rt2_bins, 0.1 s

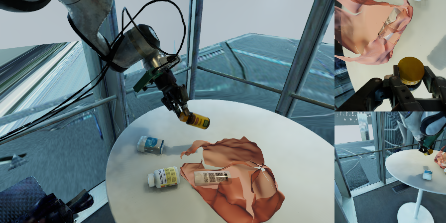R 645 -39 165, -5 -68 -73, 10 72 -68, 39. Camera 162 -391 544, 64 56 -53, 67 -75 0

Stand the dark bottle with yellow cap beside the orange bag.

0 128 128 126 130 154 150 255
